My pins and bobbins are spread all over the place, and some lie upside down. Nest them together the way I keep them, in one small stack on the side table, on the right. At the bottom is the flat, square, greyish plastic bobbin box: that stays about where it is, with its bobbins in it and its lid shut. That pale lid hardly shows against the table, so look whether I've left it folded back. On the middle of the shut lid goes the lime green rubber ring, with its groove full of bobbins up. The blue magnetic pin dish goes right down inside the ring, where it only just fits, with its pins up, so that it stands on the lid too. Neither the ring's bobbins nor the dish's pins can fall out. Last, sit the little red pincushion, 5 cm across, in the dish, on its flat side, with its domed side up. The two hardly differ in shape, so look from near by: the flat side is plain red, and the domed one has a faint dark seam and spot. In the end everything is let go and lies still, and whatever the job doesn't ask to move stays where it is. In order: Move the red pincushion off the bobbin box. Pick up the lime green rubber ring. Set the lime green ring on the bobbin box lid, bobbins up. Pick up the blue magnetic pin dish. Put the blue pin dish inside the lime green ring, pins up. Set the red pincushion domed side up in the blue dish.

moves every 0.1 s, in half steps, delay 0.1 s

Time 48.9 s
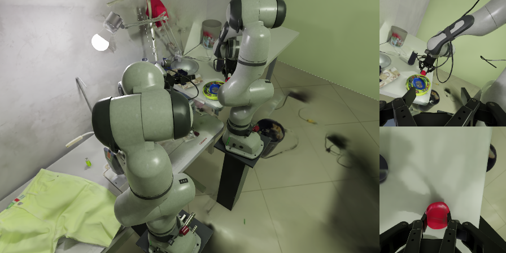C549 R559751564501600500582499442039e559603478 L497679484575526561565451441088e472601343

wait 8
R494474493
R490448487
R481430477
R480434470
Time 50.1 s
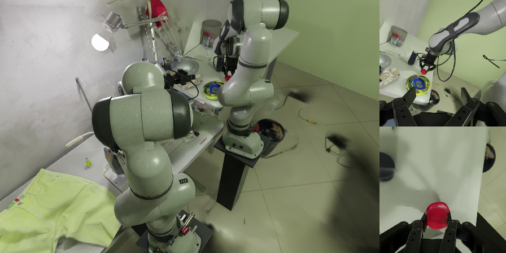C549 R557742562500600500581500442039e560602471 L497679484575526561565451441088e472601343

R472448464
R468454458
R461470449
R458484446
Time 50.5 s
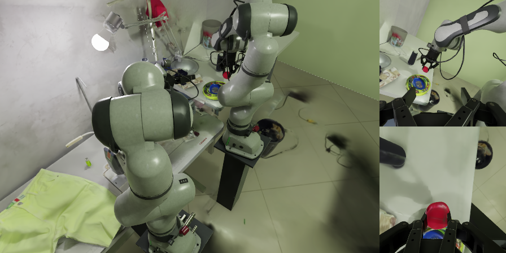C549 R550732554500600500582500442039e562601456 L497679484575526561565451441088e472601343

R456496445
R456498445
R456502445
R458504450
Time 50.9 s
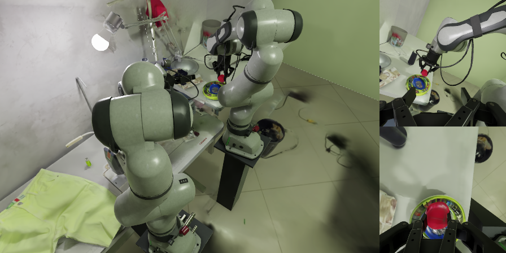C549 R541732543501600500582499442039e564602446 L497679484575526561565451441088e472601343

R471504466
R481512477
R484518480
R482520482
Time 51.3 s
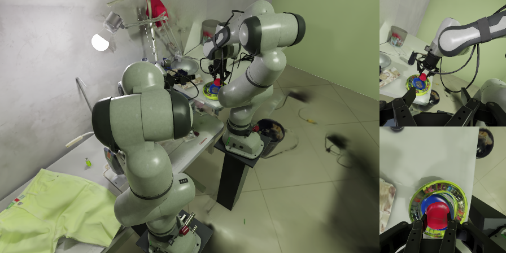C549 R536735536501600500582499442039e565602441 L497679484575526561565451441088e472601343

R488512488
R497512497
R500516500
R499520502
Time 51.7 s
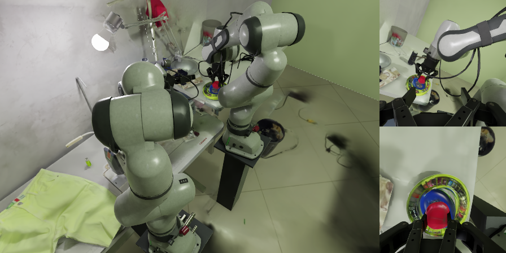C549 R535737535501600500582499442039e564602442 L497679484575526561565451441088e472601343

R499518502
R499514502
R500514500
R500512500
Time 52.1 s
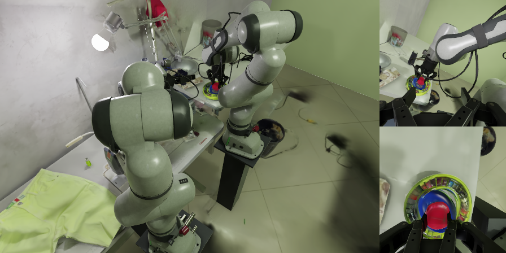C549 R535740535501600500581499442039e563602445 L497679484575526561565451441088e472601343

R499506502
hold
hold
hold
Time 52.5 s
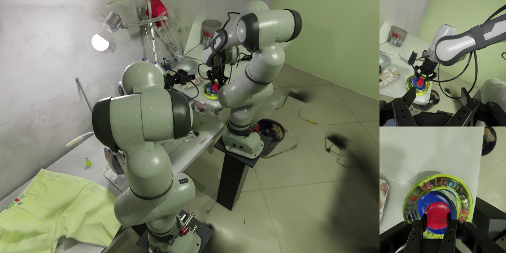C549 R535740536501600500581499442039e563601446 L497679484575526561565451441088e472601343

hold
R498500499500500500522
R498500499500500500522
R500500500500500500522
R500500500500500500515
